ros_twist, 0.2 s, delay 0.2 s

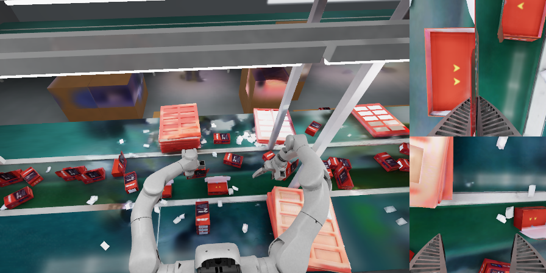R 557 -363 200, 10 25 -96, 0 97 25, 118. L 654 113 109, 20 7 -98, -97 -12 -21, 3. Camera -107 34 1324, 68 -3 -73, -6 -100 -2

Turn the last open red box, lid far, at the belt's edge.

right_twist: {linear: {x: 0.000, y: 0.000, z: 0.000}, angular: {x: 0.00, y: 0.00, z: 0.00}}
right_gripper: {position: 0.118}
left_twist: {linear: {x: 0.051, y: 0.069, z: 0.072}, angular: {x: 0.08, y: -0.11, z: -0.71}}
left_gripper: {position: 0.000}
